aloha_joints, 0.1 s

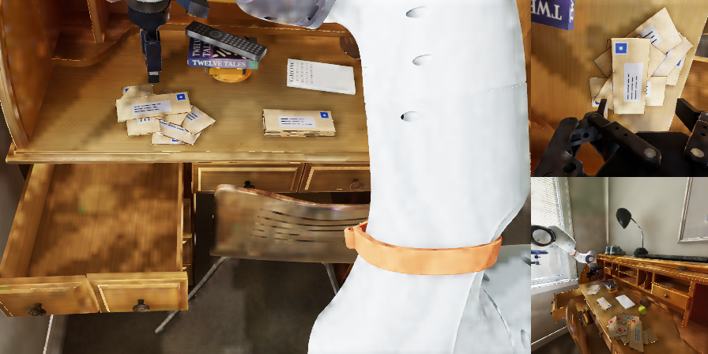R joints 1 43 13 -84 -8 127 -72, 709 147 124, 1 3 -100, -100 7 -1, 88. Camera -70 233 713, 58 -29 -76, -32 -94 11
[0.024, 0.753, 0.220, -1.471, -0.133, 2.214, -1.260, 1.00]

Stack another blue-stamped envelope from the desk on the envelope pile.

[0.036, 0.770, 0.219, -1.444, -0.137, 2.204, -1.253, 1.00]
